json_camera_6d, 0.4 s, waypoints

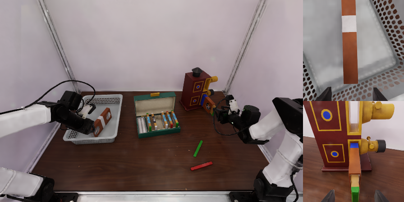R 380 44 810, -31 -44 84, 95 -20 25, 50. L -314 136 715, 14 43 89, 94 22 -26, 54. Camera 659, 0 -77 -63
{"right": {"position": [0.380, 0.044, 0.810], "rotation": [-0.055, -0.875, -0.481, 0.948, -0.196, 0.249], "gripper": 0.050}, "left": {"position": [-0.314, 0.136, 0.715], "rotation": [0.310, -0.874, 0.375, 0.940, 0.223, -0.257], "gripper": 0.054}}

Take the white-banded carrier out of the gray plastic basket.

{"right": {"position": [0.380, 0.044, 0.810], "rotation": [-0.055, -0.875, -0.481, 0.948, -0.196, 0.249], "gripper": 0.050}, "left": {"position": [-0.316, 0.146, 0.717], "rotation": [0.287, -0.871, 0.399, 0.949, 0.201, -0.243], "gripper": 0.055}}
